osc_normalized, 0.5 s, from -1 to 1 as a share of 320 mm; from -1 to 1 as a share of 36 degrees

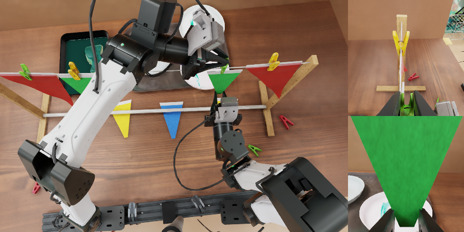R 337 -157 176, 100 -2 -3, -2 -100 7, 21. L 345 -131 362, -4 -94 -33, -100 3 4, 12. Camera 50 -6 853, 32 -2 -95, -5 -100 0

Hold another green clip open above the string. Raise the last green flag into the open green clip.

[0.001, 0.002, 0.000, 0.000, 0.000, 0.000, 0.77, 0.000, 0.002, 0.000, -0.002, -0.008, 0.001, 1.00]
